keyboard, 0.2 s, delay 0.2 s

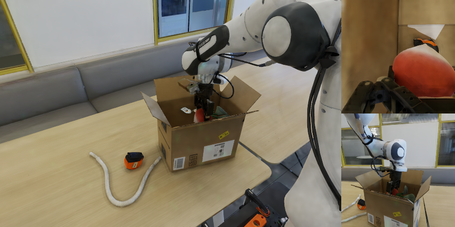R 142 570 764, -2 97 -24, -31 22 93, 69. Camera 790, 0 58 82, 100 0 0

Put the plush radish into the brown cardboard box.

> f20 x39
